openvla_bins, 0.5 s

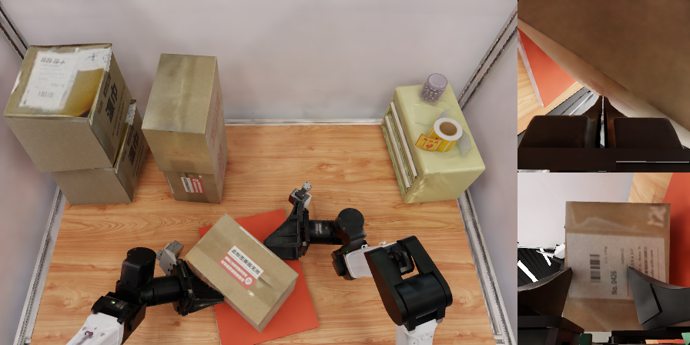R 22 168 917, -100 -2 -1, -2 45 89, 88. L -90 272 892, 84 0 54, 36 -74 -56, 0. Camera 1027, -1 -49 -87

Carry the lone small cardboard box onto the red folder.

133 123 148 132 132 138 255 126 150 140 106 128 134 0
